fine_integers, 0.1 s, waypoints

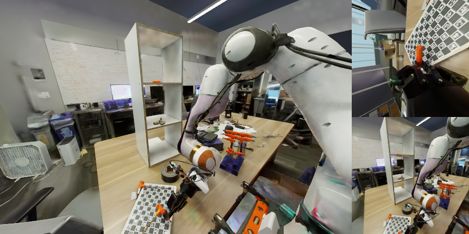R 365 270 74, 6 81 -58, 10 -58 -80, 16. Camera 74 430 602, 78 -56 -28, -58 -81 -1
36470,26958,7370,-21931,-820,-1218,1642

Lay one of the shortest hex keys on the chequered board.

36168,26191,5170,-22280,-611,-1031,310
